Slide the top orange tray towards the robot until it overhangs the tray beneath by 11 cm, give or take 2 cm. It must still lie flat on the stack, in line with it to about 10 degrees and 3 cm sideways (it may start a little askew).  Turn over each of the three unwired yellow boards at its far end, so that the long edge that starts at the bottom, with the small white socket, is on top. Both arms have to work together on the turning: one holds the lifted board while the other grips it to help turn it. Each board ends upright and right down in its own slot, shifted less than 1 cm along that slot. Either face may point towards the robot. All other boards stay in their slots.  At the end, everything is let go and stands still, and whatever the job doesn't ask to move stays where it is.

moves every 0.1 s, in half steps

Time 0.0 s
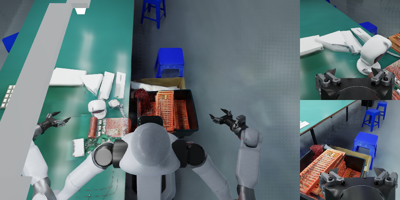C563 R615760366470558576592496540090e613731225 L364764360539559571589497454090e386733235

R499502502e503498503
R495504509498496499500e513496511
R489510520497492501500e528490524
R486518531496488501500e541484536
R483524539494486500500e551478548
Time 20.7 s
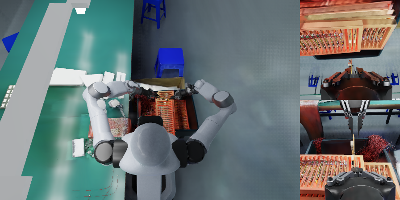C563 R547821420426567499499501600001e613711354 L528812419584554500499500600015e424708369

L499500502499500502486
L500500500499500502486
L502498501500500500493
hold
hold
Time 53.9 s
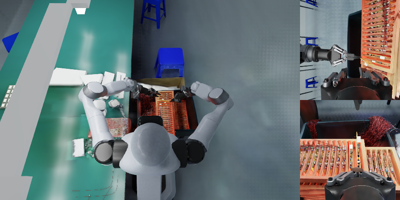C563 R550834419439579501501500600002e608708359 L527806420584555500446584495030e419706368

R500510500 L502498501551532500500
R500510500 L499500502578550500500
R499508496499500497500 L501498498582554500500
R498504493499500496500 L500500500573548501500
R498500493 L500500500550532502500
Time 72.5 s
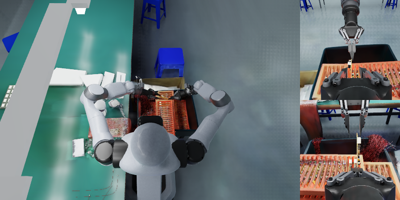C563 R546824420425566498499501600002e611713356 L529812419584554501502500400029e418712367

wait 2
R498512499
R498522499
R506528502501500492500 L495492503500500506530
R512526508502502486500 L490482505500500513530
R513518511503502484499 L491472510502500513520
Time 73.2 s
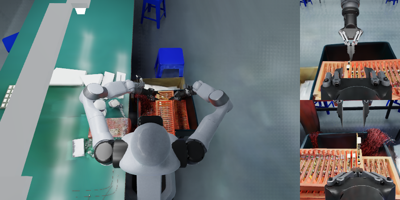C563 R548829421430571500500500600002e609713358 L527810419581559501502499400057e418709367

R515518507501502484499 L491472510502500513505
R515518507501500484499 L489476507499502515500e510454501
R516518507501500484499 L489474507499502515500
R509510505499502489499 L492474506501500515500
L492476504502500513500
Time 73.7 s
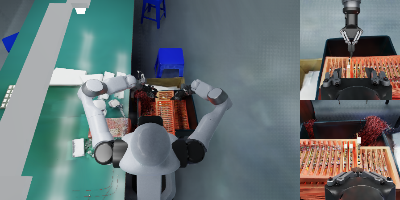C563 R551833423439579501501499600002e607710359 L524805421573568501502500400059e420699367

L497484501500502506500
L495486503499502508500
L492486506501500511500
Re492494506 L498480508501500509500
Re492494506 L497484503499500508500
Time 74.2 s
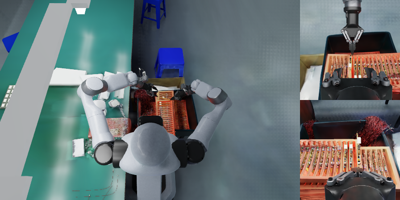C563 R551833423439579501502500600002e606709360 L522802422567574501502500400059e421694367

L496486501499500508500
L495484503500502506500
L497488501500502506500
L496490505500500506500
L497488503501500504500
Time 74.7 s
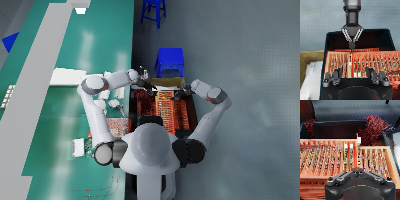C563 R551833423439580501501500600002e606709360 L521799423563578501502500400059e423689367

L497490503501500504500
L497490503500500506500
L497490501500500506500
L499490502
L497492501501500504500
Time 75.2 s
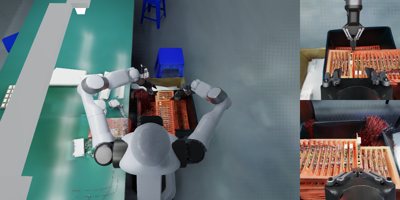C563 R551833423439580501501500600002e606709360 L520797423559581501502500400059e424687367

L497492501
L499488502501502504500
L497490501500502506500
L497490503500500506500e500496500
L496492505e496500499
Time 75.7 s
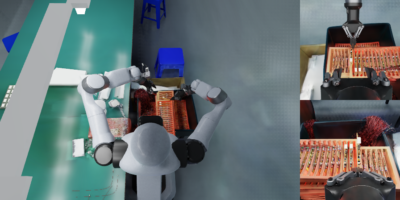C563 R551833423439580501501500600002e606709360 L519795423555583501502500400059e425685366

L501492503
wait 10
R500506500
R499512502
R500512500
R501510498
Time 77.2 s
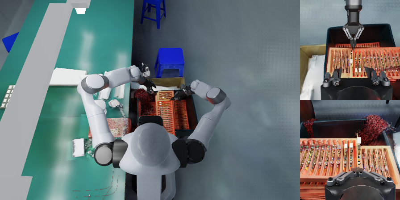C563 R551834423439580501501500600002e605710360 L519795424555583501502500400059e425685366

R500510500
R499508496
R501504492501498498499
R501504490
R501502496501500492499
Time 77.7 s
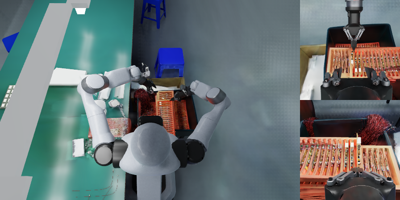C563 R551835422441581501501499600002e605710361 L519795424555583501502500400059e425685366

R501504496498502487499
R495504496499500483499
R495506496501498479499 Le494510500
R493504496499498483499 Le491512501
R495506496497500482499
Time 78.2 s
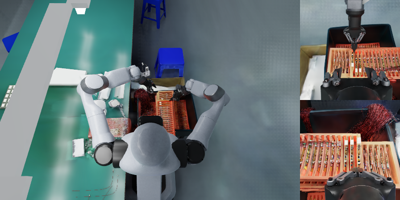C563 R550837423454589501501499600002e601704363 L519794424555583501502500400059e424686366

R499510496499500479499
R495508496499498479499
R495506496499500477499
R494506498500500473499
R494504498500498475499
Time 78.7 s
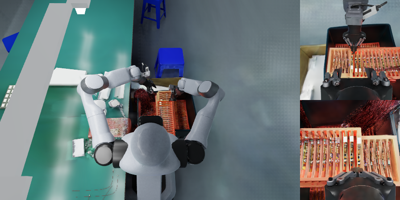C563 R550839423475597501501499600002e592699367 L519795424555583501502500400059e424686366

R494504498498498480499
R500504500499500489499
hold
hold
hold
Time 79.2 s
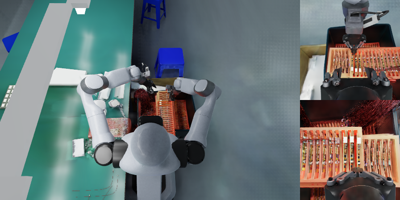C563 R549839423482598501501499600002e588697368 L519794424555583501502500400059e424686366

hold
R503500499500500500514
R501500498500500500509
R500500500500500500506
hold
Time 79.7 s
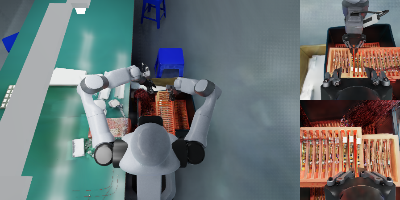C563 R549839423482598501501499600010e588697368 L519794424555583501502500400059e424686366

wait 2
R501492498
R500480500
R502472501
R503472503
R506474502
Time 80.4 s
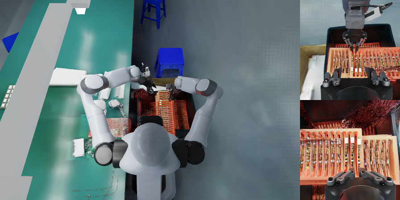C563 R550834422482598501501499600010e589694367 L519794424555583501502500400059e424686366

R508474502
R508474502
R508474502
R506474502
R508472502
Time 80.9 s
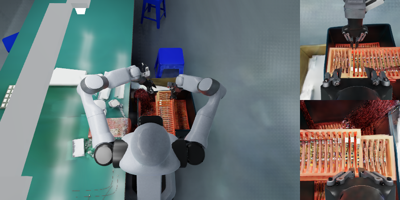C563 R551828422482598501501499600010e591689365 L519794424555583501502500400059e424686366

R506472502
R507474504
R503484503
R503494503
R500498500
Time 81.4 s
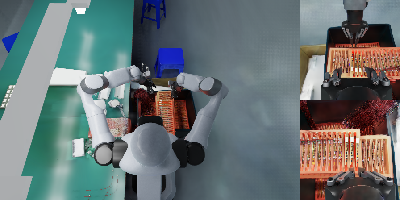C563 R552824422482598501501499600010e592687364 L519794424555583501502500400059e424686366

hold
hold
hold
hold
hold
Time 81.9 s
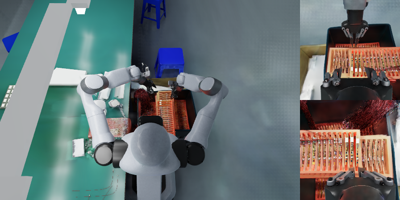C563 R552824422482598501501499600010e592686364 L519794424555583501502500400059e424686366

hold
hold
hold
hold
hold
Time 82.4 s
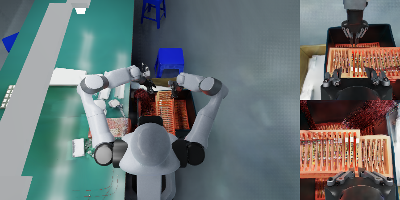C563 R552824422482598501501499600010e592686364 L519794424555583501502500400059e424686366

done
